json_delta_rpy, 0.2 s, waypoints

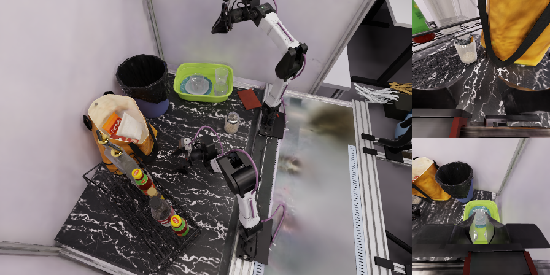R 378 -472 404, 95 18 -27, 18 -98 -1, 23. L 404 113 88, 92 39 -9, 39 -92 -3, 85. Camera 142 451 972, 15 -49 -86, -96 -28 0

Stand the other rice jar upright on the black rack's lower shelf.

{"right": {"position": {"x": -0.2, "y": 0.3, "z": 0.1}, "rotation": {"roll": 0.1, "pitch": 0.0, "yaw": 0.0}}, "left": {"position": {"x": -34.8, "y": -27.5, "z": 20.5}, "rotation": {"roll": -0.5, "pitch": -1.1, "yaw": -9.3}, "grip": 1.00}}
